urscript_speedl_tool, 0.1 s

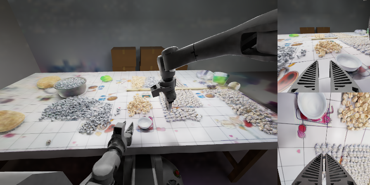R 192 461 577, 19 96 19, -13 -17 98, 7. L -65 519 499, 16 28 95, 99 0 -17, 36. Base. Camera 561, 0 51 86, 100 0 0

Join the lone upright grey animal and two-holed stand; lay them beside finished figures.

speedl(in_tool([-0.142, -0.023, 0.035, -0.06, -0.35, -0.26]), a=5) # right
rq_move(253) # right
speedl(in_tool([0.000, 0.000, 0.000, 0.00, 0.00, 0.00]), a=5) # left
rq_move(176) # left
set_base([0.000, 0.000, 0.00])
